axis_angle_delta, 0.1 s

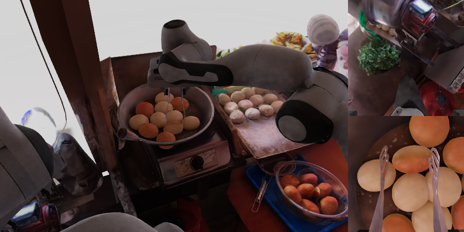R 643 95 282, 7 -3 -100, 17 98 -2, 57. L 154 512 408, 0 -1 -100, 75 -66 0, 78. Camera -242 279 983, 72 -15 -67, -20 -98 0

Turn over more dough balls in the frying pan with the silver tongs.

right position: 0.5 0.4 0.8; rotation: 0.80 -0.57 0.15 1.0; gripper: 5.6
